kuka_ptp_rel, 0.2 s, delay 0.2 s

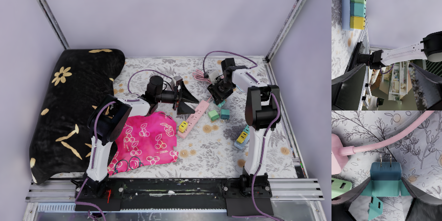R joints 5 125 95 -46 -12 -36, 439 -248 27, 21 22 -95, 68 -73 -2, 41. L joints -33 122 70 42 59 -88, 317 -95 171, -5 -99 -11, 10 -11 99, 69. Camera -178 19 964, 51 1 -86, 0 -100 -1

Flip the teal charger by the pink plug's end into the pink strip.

R: PTP_REL {A1 3.17, A2 -7.34, A3 -2.95, A4 -4.82, A5 -2.84, A6 -1.43}
R: GRIP(26.3)
L: PTP_REL {A1 -0.07, A2 -0.06, A3 -0.16, A4 0.25, A5 -0.15, A6 -0.15}
L: GRIP(69.8)
